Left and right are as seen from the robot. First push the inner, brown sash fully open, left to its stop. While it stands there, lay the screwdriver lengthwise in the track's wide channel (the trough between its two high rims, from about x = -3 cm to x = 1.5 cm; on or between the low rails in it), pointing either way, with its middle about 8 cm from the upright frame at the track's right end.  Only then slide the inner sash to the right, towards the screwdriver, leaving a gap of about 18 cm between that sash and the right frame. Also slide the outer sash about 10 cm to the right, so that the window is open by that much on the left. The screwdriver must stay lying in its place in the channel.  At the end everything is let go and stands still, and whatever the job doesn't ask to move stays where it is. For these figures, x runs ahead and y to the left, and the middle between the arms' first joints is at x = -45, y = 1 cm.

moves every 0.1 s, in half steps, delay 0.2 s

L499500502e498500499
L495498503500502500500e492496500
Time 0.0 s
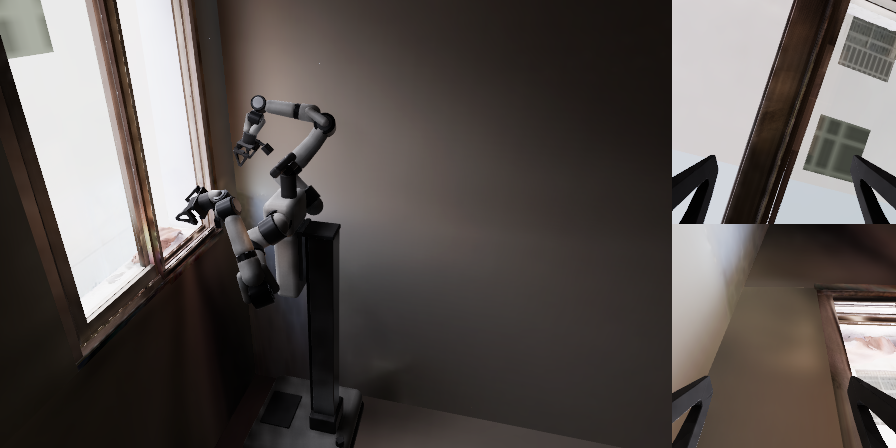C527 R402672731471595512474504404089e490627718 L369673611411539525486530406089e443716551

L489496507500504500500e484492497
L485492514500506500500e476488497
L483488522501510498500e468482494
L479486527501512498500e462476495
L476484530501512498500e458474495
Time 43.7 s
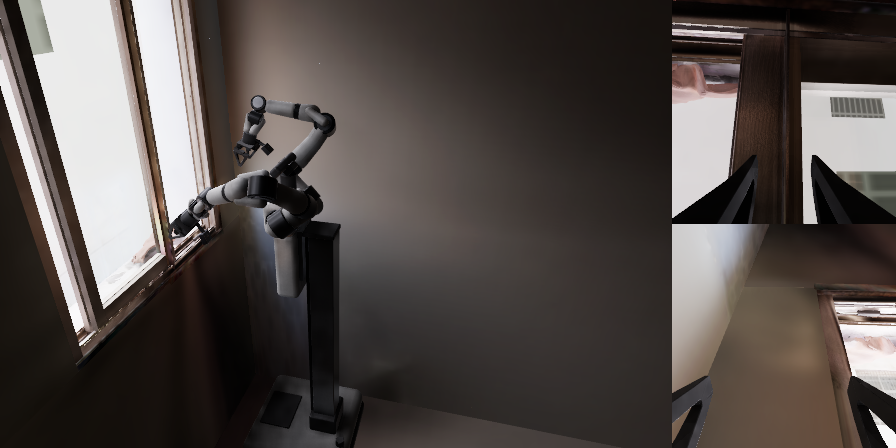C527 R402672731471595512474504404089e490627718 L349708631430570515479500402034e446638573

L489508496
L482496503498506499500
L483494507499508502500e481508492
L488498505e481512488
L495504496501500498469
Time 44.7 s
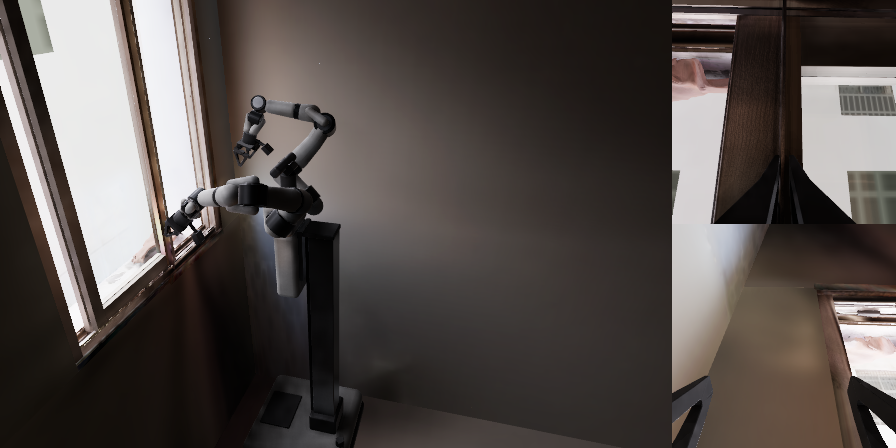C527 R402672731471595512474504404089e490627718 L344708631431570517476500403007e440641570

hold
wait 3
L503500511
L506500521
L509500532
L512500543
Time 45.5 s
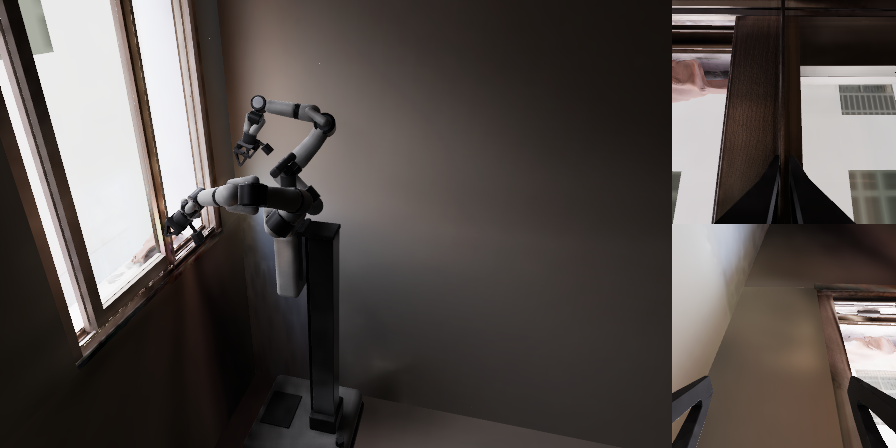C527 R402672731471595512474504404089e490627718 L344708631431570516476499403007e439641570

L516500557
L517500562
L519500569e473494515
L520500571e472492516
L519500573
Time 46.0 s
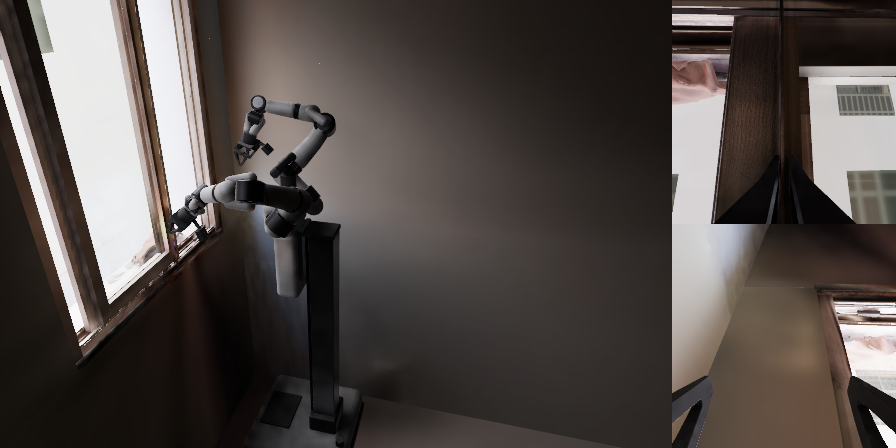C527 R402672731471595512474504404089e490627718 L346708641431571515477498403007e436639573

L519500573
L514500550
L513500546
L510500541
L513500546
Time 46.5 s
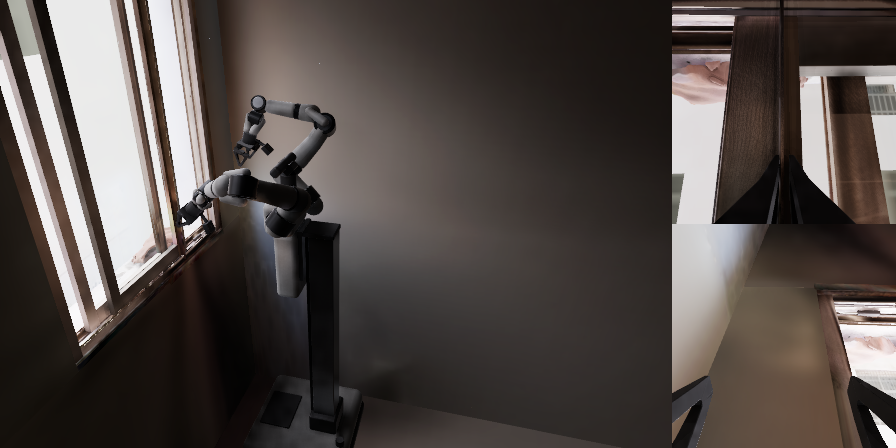C527 R402672731471595512474504404089e490627718 L349708652431571516476498403007e431637577

L510500536
L510500530
L508500528
L508500530
L508500530
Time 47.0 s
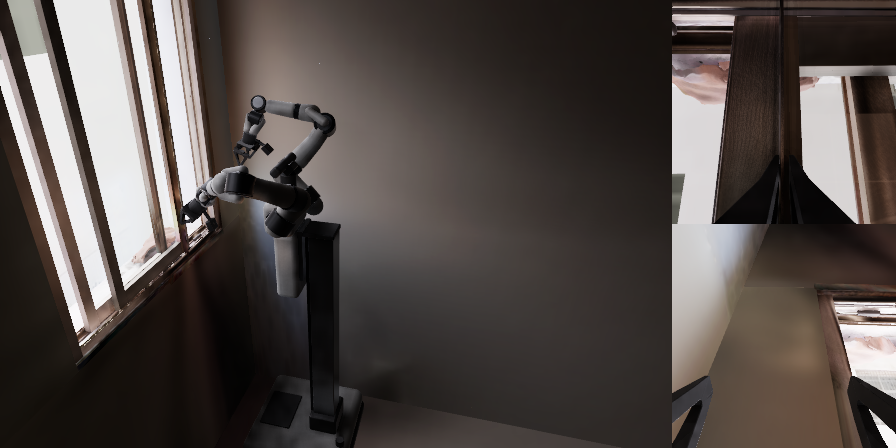C527 R402672731471595512474504404089e490627718 L351708657431571516476498403007e428636580

L508500528
L508500528
L508500528
L506500521
L504500514
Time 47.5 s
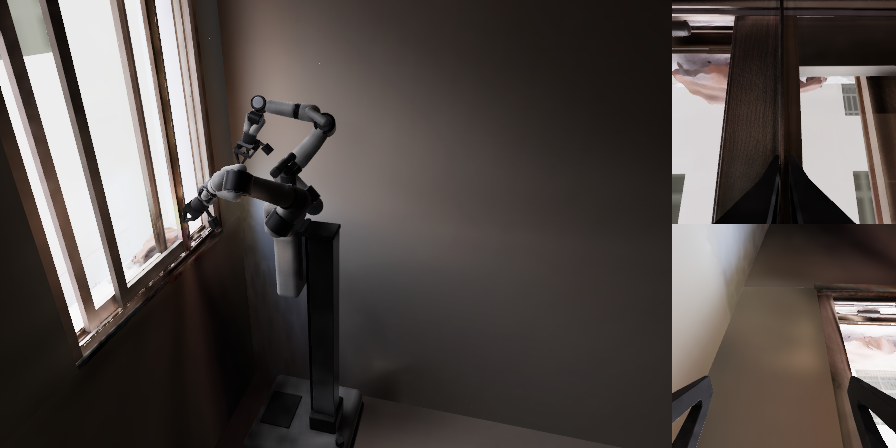C527 R402672731471595512474504404089e490627718 L352708661431571516475498403006e427635582

L503500511
L503500511
L503500511
L503500511
L503500511
L503500511
L503500511
L503500511
L503500511
L503500511
L503500511
L503496505502500501517
L504494501502502499517
L530482490502500501535
L551474476502498501524
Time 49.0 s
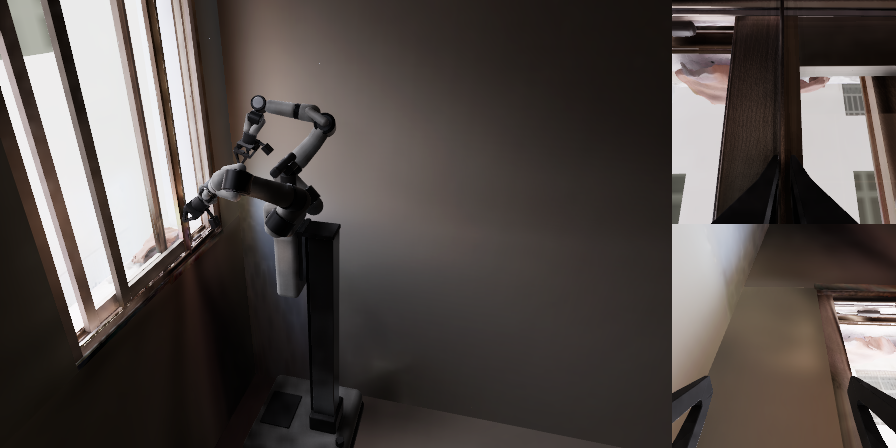C527 R402672731471595512474504404089e490627718 L352708662432571518474499403020e428635581

L537478482501498502513
L527482473499496502525
L533484466499496502524
L538480466499498502514
L526482468499496502525
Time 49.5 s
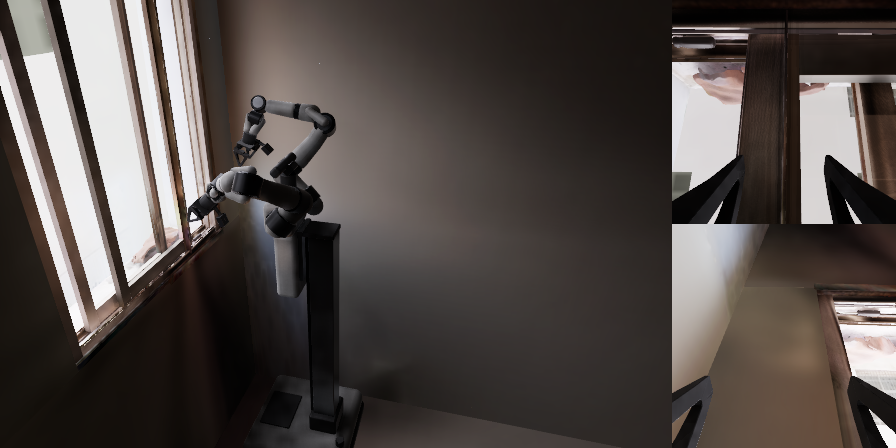C527 R402672731471595512474504404089e490627718 L363704658432571519473500404065e437636576

L521488473499496502523
L518492476499498502513e542506492
L512492481e539502497
L508488488
L505486489
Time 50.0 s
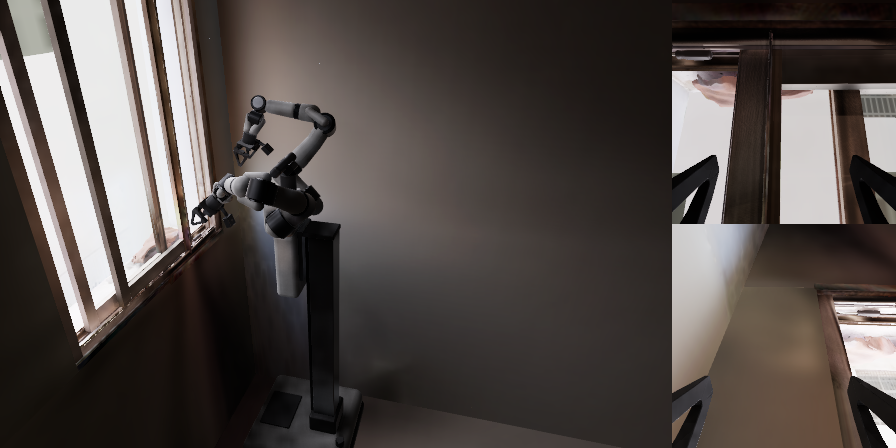C527 R402672731471595512474504404089e490627718 L370702651433572518474499404089e448639571

L508492488
L510494488
L510496488
L505498491
L500500494
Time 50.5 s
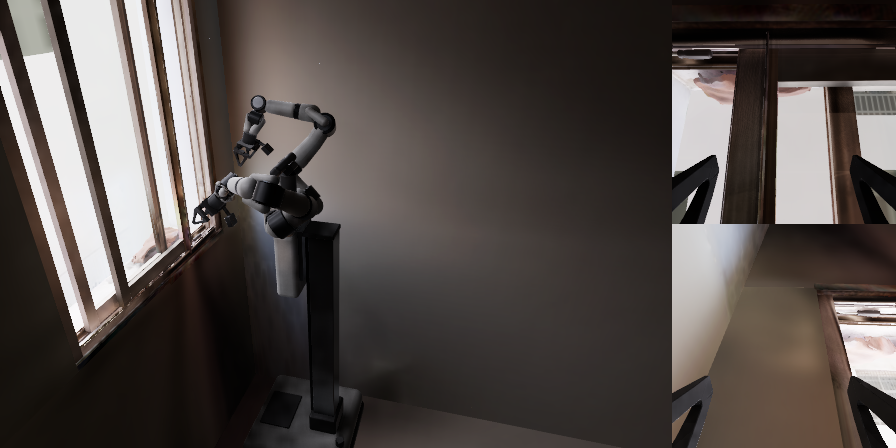C527 R402672731471595512474504404089e490627718 L372699649432571519473500404089e452640569

L499500496
L499500496
L499500496
L499500496
hold
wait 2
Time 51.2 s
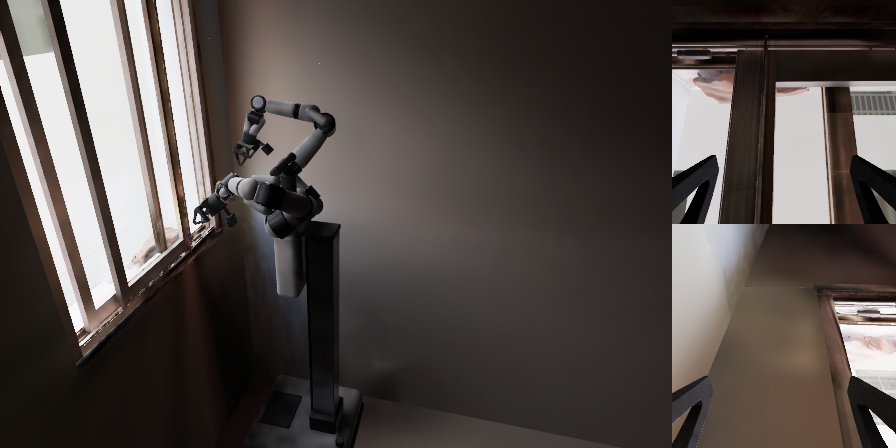C527 R402672731471595512474504404089e490627718 L372699649431571518474499404089e453641568

hold
hold
hold
hold
hold
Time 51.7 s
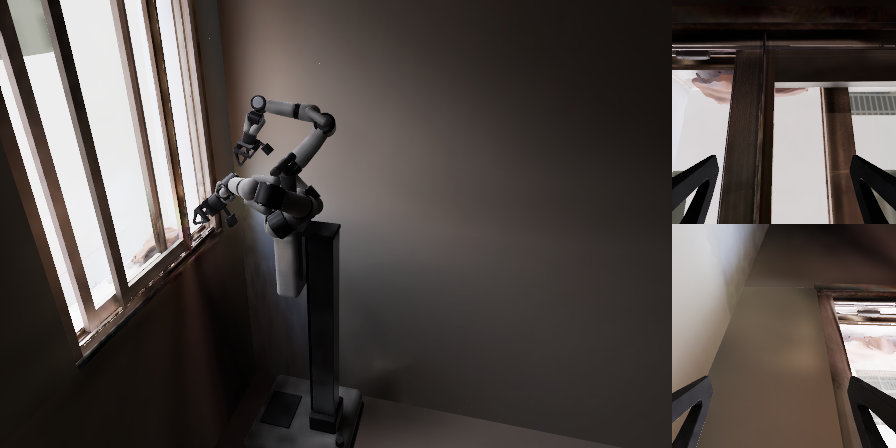C527 R402672731471595512474504404089e490627718 L372700649431571518474499403089e453641568

hold
hold
hold
hold
hold
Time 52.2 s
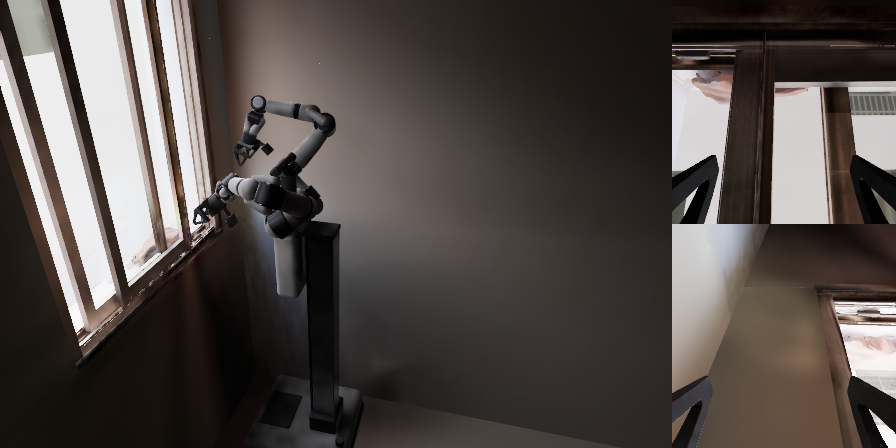C527 R402672731471595512474504404089e490627718 L372700649431571518474499403089e453641568

hold
hold
hold
hold
hold
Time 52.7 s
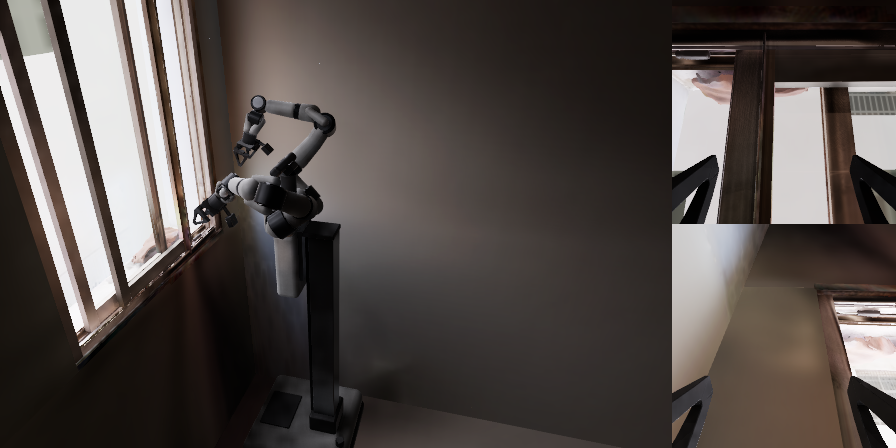C527 R402672731471595512474504404089e490627718 L372700649431571518474499403089e453641568

done
